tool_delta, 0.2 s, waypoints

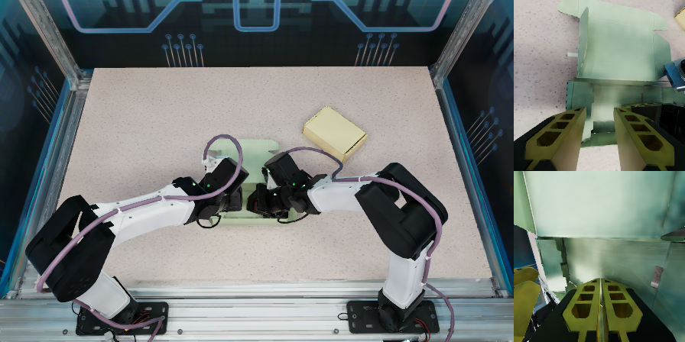R -11 937 436, -63 76 15, 77 64 1, 0. L -74 883 445, 13 84 52, 99 -16 0, 36. Camera 951, 0 86 50, 100 0 0

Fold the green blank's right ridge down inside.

R494508500497498501500 L501480499511503506501
